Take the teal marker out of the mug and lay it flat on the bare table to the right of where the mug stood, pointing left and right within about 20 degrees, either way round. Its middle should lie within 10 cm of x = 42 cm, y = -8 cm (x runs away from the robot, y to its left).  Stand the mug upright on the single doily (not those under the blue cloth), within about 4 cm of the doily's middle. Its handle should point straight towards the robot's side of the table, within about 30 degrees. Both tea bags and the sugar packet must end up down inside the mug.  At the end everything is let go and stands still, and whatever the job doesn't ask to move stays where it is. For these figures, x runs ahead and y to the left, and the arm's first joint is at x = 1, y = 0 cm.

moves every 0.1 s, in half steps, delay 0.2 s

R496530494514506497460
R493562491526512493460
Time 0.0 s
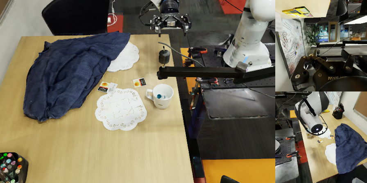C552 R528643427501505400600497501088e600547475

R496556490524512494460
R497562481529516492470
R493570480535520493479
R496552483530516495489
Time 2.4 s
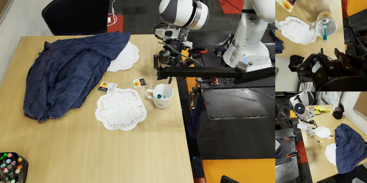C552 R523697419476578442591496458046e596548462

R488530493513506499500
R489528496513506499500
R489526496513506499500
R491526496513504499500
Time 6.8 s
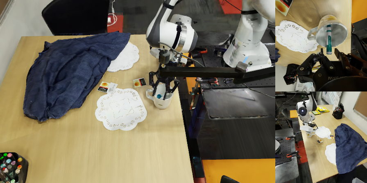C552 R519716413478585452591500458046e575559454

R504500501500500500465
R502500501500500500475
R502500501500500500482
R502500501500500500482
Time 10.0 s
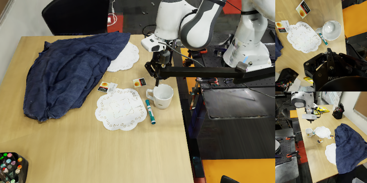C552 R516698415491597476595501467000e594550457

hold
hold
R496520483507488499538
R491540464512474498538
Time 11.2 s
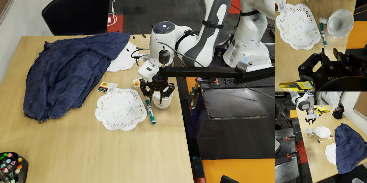C552 R515712402498599489600502501038e579559447

R487558488512480496500
R490548494510482496500
R493540497510484496500
R492534499508486497500
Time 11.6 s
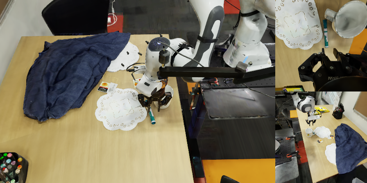C552 R513721399500600494599501511038e573565441

R494532500508486497500
R495530502508486497500
R495530502508486497500
R495528502508488497500
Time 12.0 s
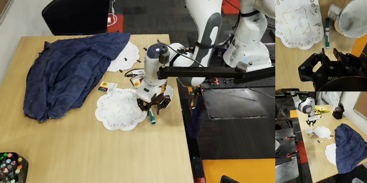C552 R512725398501600497599500516038e571568438

R497522503506490496500
R498518506506492496500
R498514506503494497500
R499510508503494497500
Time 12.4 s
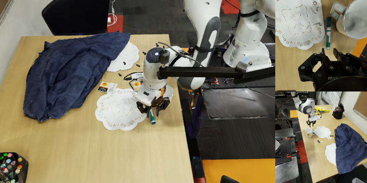C552 R512727397501600498598499520038e569570436

R499510508503494497500
R499510508503494497500
R498510506
R499508502
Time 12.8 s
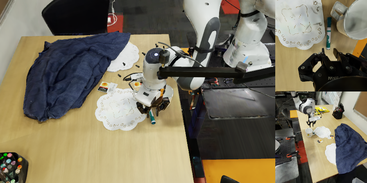C552 R512728397502600499598499521038e569571436

R501504498
hold
hold
hold
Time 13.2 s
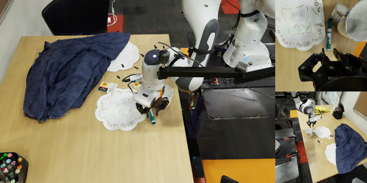C552 R512729398502600500597498523038e569572435

hold
hold
hold
hold
R504518501
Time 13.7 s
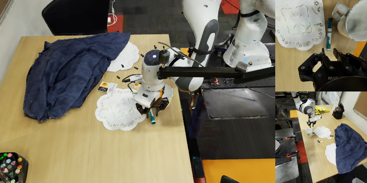C552 R512729398503600500597497523038e569572435

R506532500500502500500
R508544501
R504548500
R497544497499502502500
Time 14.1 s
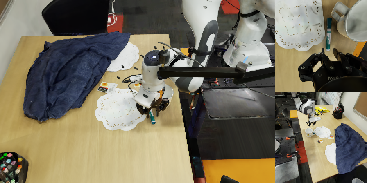C552 R513731398504600501597496522038e568573435

R493538495
R490532494498502506500
R490528494498502506500
R490526494498502506500
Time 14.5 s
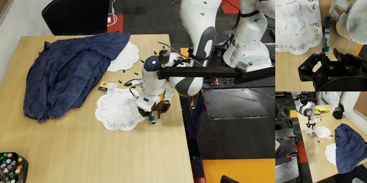C552 R515736399506600502597494521038e566576433

R491526494498502506500
R491522494497502507500
R491518494495502507500
R491512494496502505500
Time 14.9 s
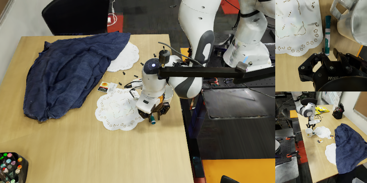C552 R515739399506600502598494521038e565578432

R491508494496500505500
R490506494496500505500
R491506494498500506500
R493506495
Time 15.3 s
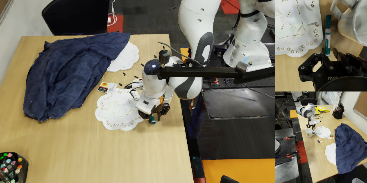C552 R515740399505600502598494520038e564579431

R496506499
R498504499
hold
hold
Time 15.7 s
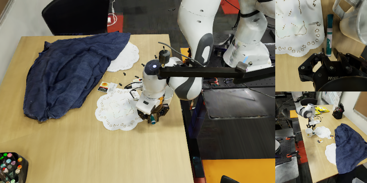C552 R514741398504600501598496521038e564579431

hold
hold
R501498498500500500462
R500498500500500500462
R502498501500500500464
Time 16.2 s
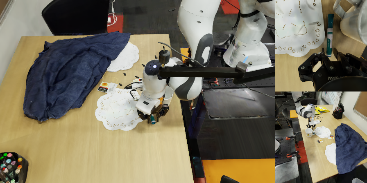C552 R513741398503600501598497521037e564580431

R502498501500500500474
R502498501500500500481
R502498501500500500482
R481456503500500500482
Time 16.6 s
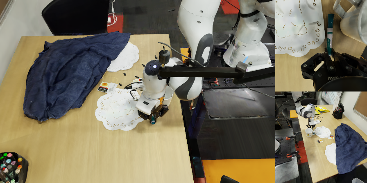C552 R513741398503600501598497521019e564580431

R461416506
R445376513
R441352519
R453358552502500494490
R468374584500502494490
